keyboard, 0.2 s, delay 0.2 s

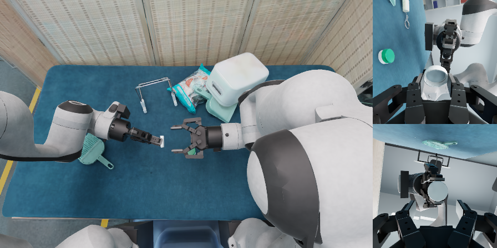R -51 681 217, -100 5 -3, 4 20 -98, 65. L -113 697 215, 95 15 -27, 11 -98 -15, 37. Camera 864, -2 93 37, 100 2 0

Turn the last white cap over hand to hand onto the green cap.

R> j1 L> w1 x37
